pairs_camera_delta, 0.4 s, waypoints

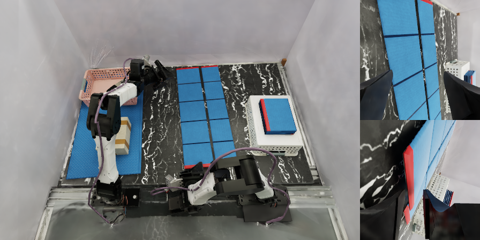R 83 205 961, -3 -58 81, -10 -80 -58, 27. L -59 -206 1103, 64 -36 67, 56 -39 -74, 75. Camera 960, -5 -52 -85

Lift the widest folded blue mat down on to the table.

R: position x=+5 y=+15 z=-39 rotation rx=+0.3 ry=+0.1 rz=+1.9 grip=-3 | L: position x=+30 y=-5 z=-17 rotation rx=+18.7 ry=-1.8 rz=+10.5 grip=+1
